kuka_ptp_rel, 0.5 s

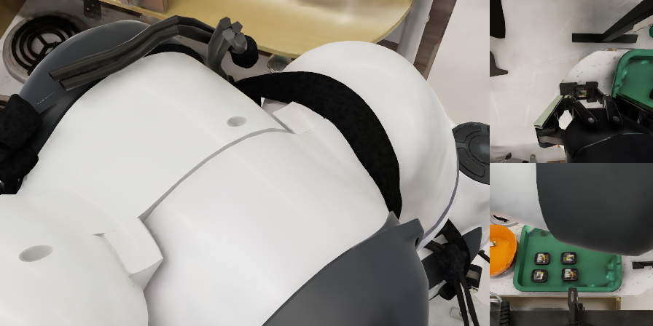R joints -26 59 -1 -102 3 160 -34, 533 -272 20, -2 1 -100, -8 100 1, 54. Camera 153 -209 954, 44 18 -88, 38 -93 0

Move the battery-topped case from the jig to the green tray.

GRIP(54.4)
